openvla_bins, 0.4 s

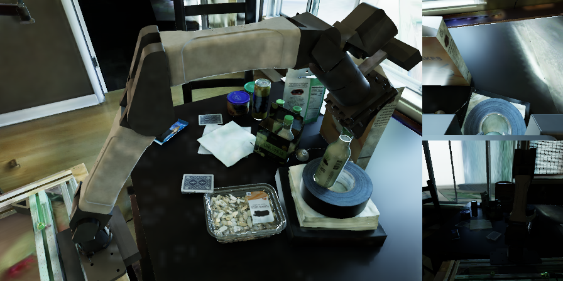R 286 -21 563, 70 41 58, 23 64 -74, 23. Camera 634, -2 -75 -66

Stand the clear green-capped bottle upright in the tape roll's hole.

128 127 127 128 129 127 0
